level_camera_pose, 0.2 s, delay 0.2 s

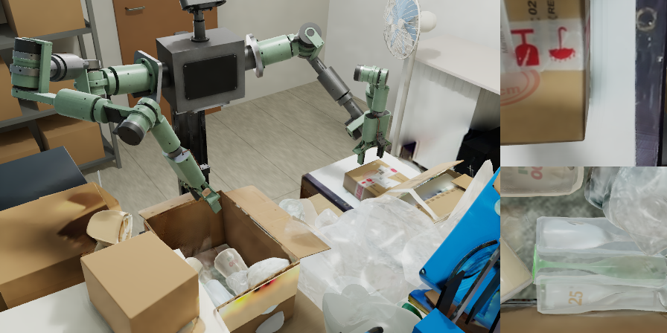R -113 817 1012, 37 93 10, 61 -16 -78, 75. L 441 976 1467, 0 100 1, -88 1 -47, 75. Camera 1188, 0 56 83, 100 0 0
R472704503537593510561484422075 L610744617500600501412501453075

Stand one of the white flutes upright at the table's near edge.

R470731496522597491583477449075 L610744617501600501412501453075
